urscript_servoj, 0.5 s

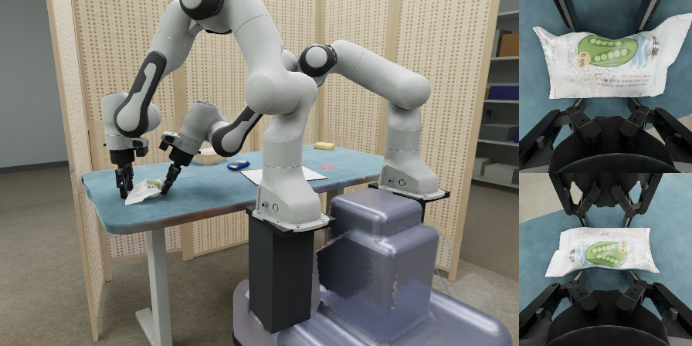R joints 48 62 19 -77 -34 164 -31, 363 492 15, 17 44 -88, 93 -36 0, 85. L joints 24 31 16 -125 -20 153 122, 408 609 7, 0 -3 -100, -94 35 -1, 85. Camera -788 770 364, 84 -48 -25, -49 -87 0
servoj([0.8367, 1.0905, 0.3258, -1.3461, -0.5883, 2.8554, -0.5467]) # right
rq_move(0) # right
servoj([0.4132, 0.5420, 0.2843, -2.1873, -0.3574, 2.6625, 2.1260]) # left
rq_move(0) # left

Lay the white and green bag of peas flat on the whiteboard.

servoj([0.8356, 1.1460, 0.3650, -1.2435, -0.5754, 2.7779, -0.5934]) # right
servoj([0.3811, 0.4926, 0.2919, -2.2636, -0.3574, 2.6834, 2.1041]) # left
